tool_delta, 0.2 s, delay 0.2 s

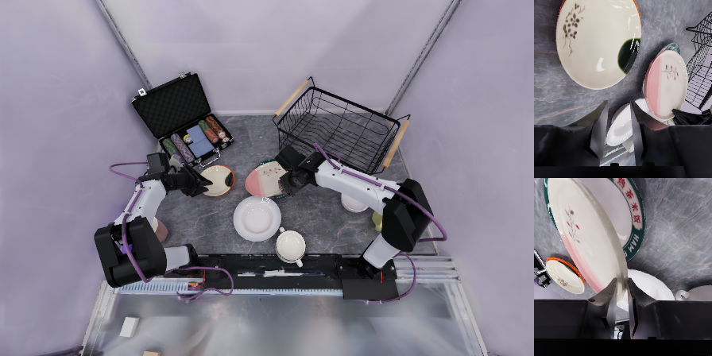R 42 739 375, -10 93 35, 57 34 -75, 13. L -252 747 396, 42 75 51, 62 -65 44, 28. Camera 851, -2 87 49, 100 3 0

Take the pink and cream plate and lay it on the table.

R500500500500500500487 L448539534497484485508
